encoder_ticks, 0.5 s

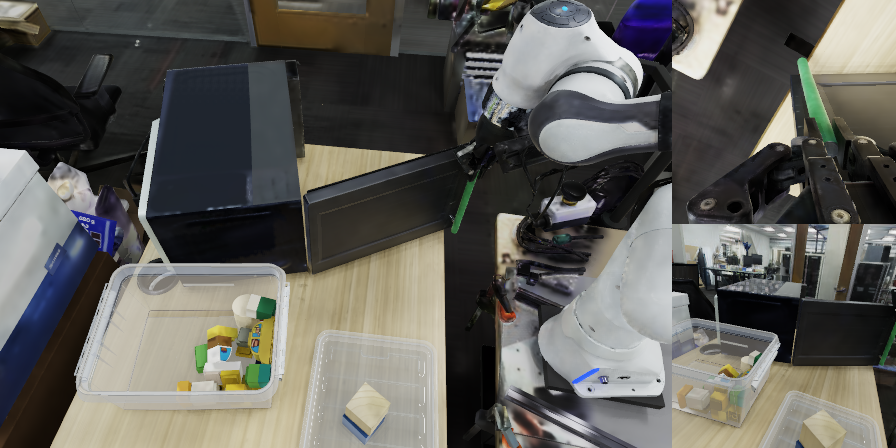R joints -22 -46 -22 -166 -22 129 34, 243 -224 224, 7 -12 -99, 85 52 0, 16. Camera 396 413 849, 11 -59 -80, -98 -18 0
1801,1523,1801,155,1799,3510,2434,16

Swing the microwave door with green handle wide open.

1791,1429,1853,99,1819,3458,2526,44
